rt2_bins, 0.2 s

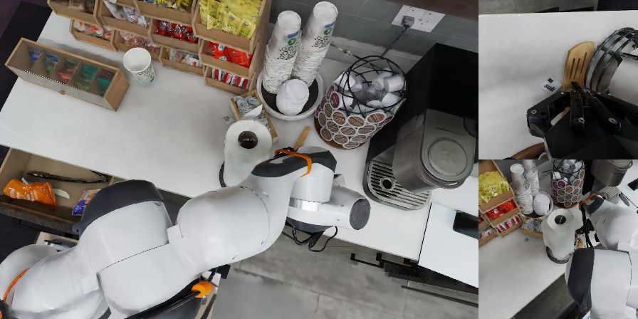R 418 -423 218, 27 42 -87, 9 88 46, 2. Camera 199 -334 1177, 27 6 -96, 23 -97 0

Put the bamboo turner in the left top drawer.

0 120 129 128 128 128 128 250
